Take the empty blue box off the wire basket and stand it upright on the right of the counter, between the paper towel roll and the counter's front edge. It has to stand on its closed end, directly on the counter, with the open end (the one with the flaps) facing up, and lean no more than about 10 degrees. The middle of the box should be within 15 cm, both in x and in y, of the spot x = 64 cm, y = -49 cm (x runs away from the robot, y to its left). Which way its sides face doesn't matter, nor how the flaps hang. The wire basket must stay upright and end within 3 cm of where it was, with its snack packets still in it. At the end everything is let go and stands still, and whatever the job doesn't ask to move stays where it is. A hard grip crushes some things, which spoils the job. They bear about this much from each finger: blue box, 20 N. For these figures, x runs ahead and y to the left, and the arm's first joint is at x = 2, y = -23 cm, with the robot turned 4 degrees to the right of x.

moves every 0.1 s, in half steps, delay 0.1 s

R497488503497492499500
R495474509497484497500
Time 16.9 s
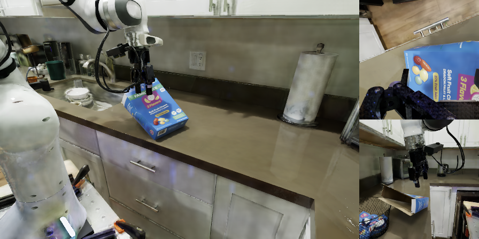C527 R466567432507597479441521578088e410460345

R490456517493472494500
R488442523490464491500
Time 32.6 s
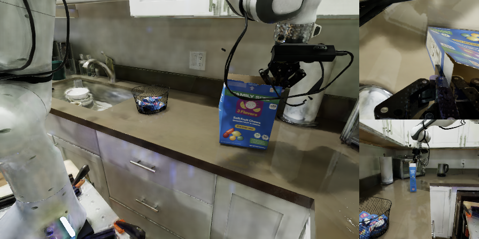C527 R577557401506598517402503517003e459473357

R501502508
R498498505
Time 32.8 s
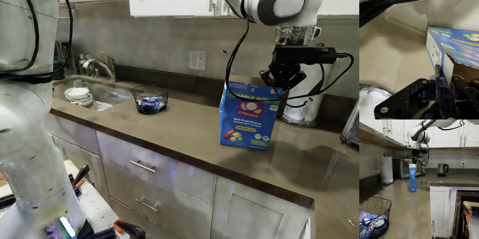C527 R578558402506598517401503516003e460473357

R496496500
R497496497
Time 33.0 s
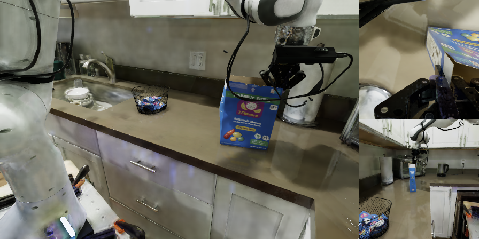C527 R578558403505598517401503515003e460474358

R496498495
R496500495
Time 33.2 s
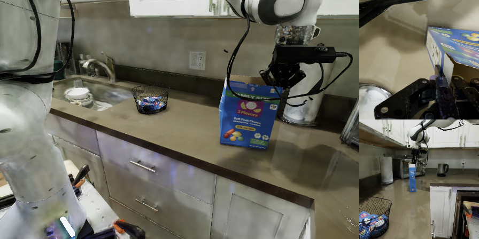C527 R578557403505598517401503515003e460474358

R496500495
R496500495
R496500495
R496500495
R496500495
R496500495498500501531
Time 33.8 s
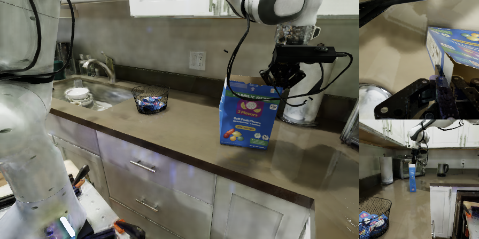C527 R578557403505598517401503515003e460474358

R496500495498500501531
R498500496498500501529
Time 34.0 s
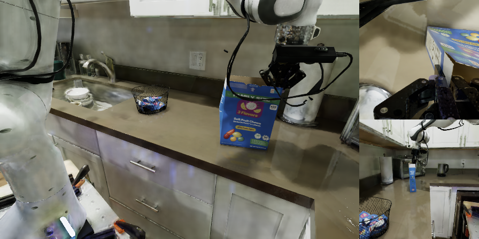C527 R578557403505598517401502515010e460474358

R498498496500500500519
R499498498500500500509
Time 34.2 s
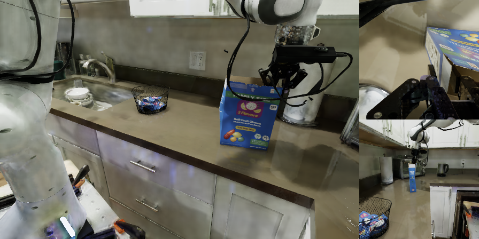C527 R578557403505599516401502515029e460474358

hold
hold
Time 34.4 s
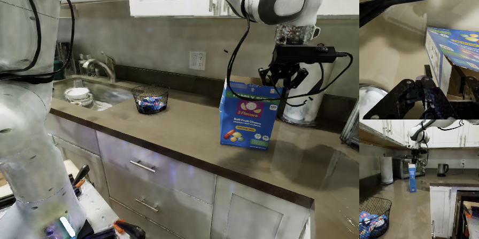C527 R578557403505599516401502515034e460474358

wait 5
R498486501
R498470501
R500438500
R503408501
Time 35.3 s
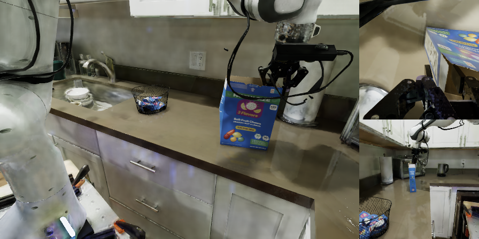C527 R577555402505599516401502514033e460473357

R500388496
R499380492
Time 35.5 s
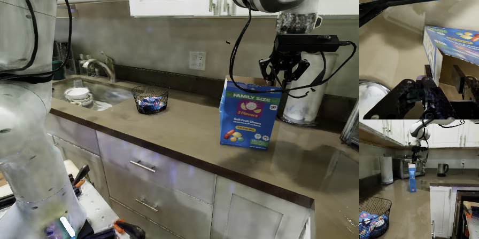C527 R576549402504599516401502514033e458472357

R489396481
R481414473
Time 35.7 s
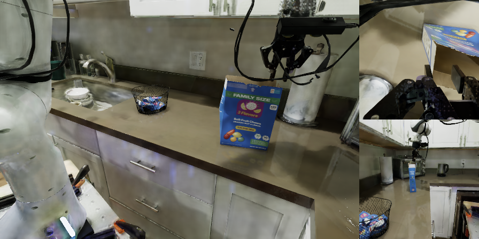C527 R575539401505599517401502513033e457471356

R487450480
R496476491
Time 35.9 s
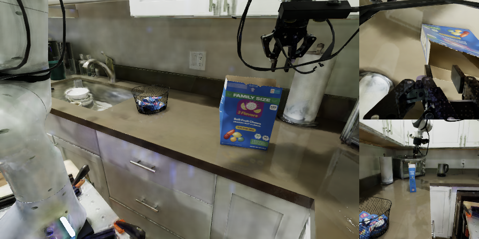C527 R573533398505598517401503513033e455470354

R504496500
R506506504
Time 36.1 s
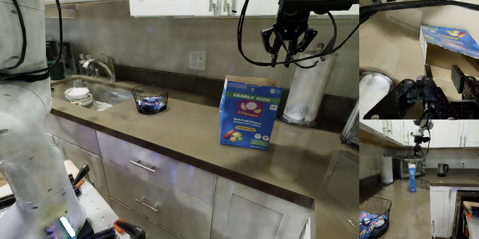C527 R572530397505598517401503513033e453469354

R509508505
R509508505
R509506505
R509506505
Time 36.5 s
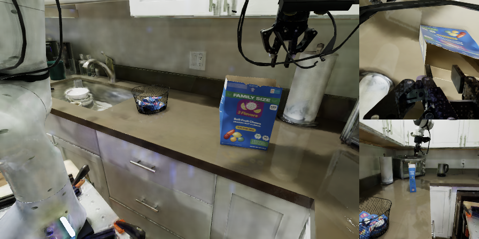C527 R572530397505599517401502514033e453469354

R509504505
R509500505
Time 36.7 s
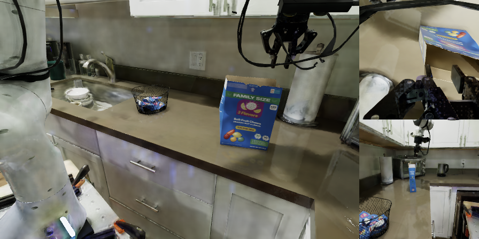C527 R572531397504599516401502514033e454469354

R509496505
R507496506
